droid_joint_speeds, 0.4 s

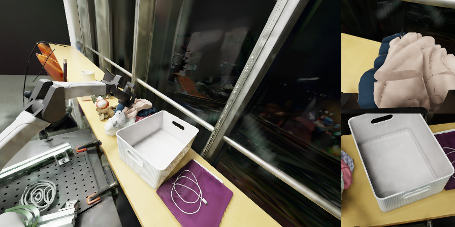R joints 31 145 137 -29 3 2, 566 331 129, 71 36 -60, 45 -89 1, 45. Camera 300 -398 566, 59 65 -49, 80 -56 21

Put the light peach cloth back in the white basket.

[0.00, -0.03, 0.01, -0.01, 0.00, -0.01, 1.00]
